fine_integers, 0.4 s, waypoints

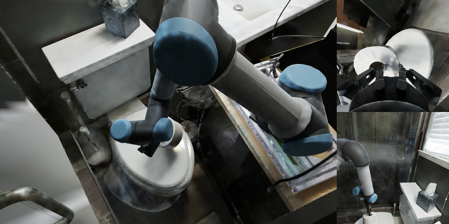R 306 311 218, 0 -48 -88, -18 86 -47, 37. Camera -82 593 1162, 41 -37 -84, -67 -74 0
30641,31117,21799,2770,-29902,7683,3741

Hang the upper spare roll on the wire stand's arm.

38963,29087,23356,222,-26268,15450,33
